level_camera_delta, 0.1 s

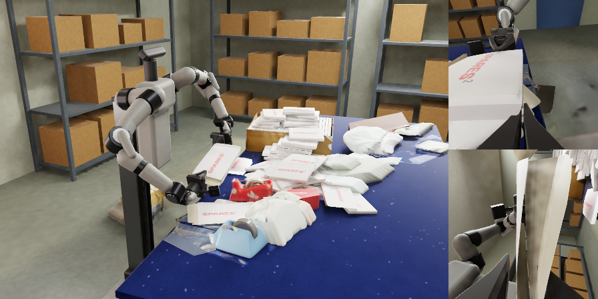R -82 686 1571, 41 -26 88, 12 97 23, 22. L -48 640 1770, -43 23 -87, -89 8 46, 2. Camera 891, 0 34 94, 100 0 0

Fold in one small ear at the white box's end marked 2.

R500501499500499501501 L501503502501500500499
